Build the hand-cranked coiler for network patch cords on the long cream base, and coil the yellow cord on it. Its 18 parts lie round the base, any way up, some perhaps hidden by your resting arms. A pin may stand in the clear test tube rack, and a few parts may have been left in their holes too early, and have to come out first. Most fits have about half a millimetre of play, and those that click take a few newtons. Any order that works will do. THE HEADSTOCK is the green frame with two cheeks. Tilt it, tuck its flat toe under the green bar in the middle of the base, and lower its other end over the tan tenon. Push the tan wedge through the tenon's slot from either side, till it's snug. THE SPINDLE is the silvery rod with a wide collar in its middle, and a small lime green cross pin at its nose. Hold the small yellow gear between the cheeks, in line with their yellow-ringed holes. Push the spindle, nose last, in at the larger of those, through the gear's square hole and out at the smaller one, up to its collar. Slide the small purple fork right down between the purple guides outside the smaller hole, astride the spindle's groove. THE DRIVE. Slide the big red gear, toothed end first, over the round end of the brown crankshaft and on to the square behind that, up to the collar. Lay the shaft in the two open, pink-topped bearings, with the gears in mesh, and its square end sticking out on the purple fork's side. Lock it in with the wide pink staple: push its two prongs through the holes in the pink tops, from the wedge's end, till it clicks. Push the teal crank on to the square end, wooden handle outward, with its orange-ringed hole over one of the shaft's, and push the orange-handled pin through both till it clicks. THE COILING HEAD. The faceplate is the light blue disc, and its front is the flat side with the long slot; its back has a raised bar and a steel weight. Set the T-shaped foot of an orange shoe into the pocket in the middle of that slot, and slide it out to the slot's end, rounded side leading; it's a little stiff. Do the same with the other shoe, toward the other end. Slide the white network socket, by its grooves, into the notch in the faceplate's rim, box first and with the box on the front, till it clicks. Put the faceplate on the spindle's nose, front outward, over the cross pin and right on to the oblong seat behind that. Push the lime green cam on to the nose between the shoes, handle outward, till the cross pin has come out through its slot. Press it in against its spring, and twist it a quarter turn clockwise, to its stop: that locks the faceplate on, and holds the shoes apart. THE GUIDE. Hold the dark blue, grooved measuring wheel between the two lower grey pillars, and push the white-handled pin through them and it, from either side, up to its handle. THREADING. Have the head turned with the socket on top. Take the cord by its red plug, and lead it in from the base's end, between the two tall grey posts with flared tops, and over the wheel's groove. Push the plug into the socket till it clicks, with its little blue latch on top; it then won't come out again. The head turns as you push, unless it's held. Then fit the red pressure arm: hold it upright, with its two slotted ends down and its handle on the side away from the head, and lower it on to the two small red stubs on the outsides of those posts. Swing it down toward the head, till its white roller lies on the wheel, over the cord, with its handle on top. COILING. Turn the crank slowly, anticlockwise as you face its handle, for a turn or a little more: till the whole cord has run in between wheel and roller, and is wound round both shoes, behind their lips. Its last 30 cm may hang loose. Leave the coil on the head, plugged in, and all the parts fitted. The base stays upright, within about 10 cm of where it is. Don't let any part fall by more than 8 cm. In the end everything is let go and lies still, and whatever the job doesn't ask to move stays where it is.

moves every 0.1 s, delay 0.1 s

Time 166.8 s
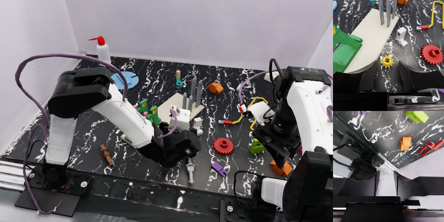C544 R577641353504600505576494564045 L509672397524539589597500474069

hold
hold
hold
hold
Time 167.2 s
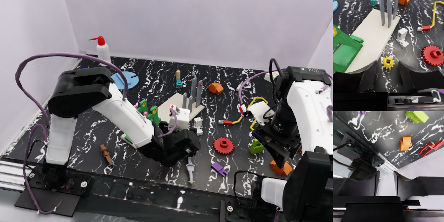C544 R577641353504600505576494564045 L508672397523539589597501475069

L500500499500500499460
L500500499500500499460
L500500499500500499460
L500500499500500499462
